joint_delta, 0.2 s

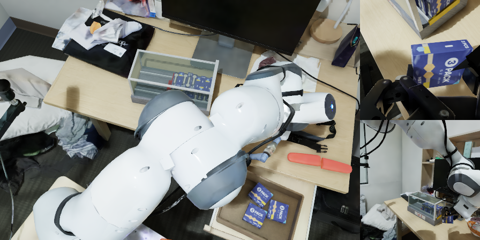R joints -36 42 5 -95 36 117 66, 587 -219 138, 12 59 -80, 89 -43 -19, 68. Camera 49 -212 1122, 39 17 -90, 40 -92 0

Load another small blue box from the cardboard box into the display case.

R465626557647526413426499
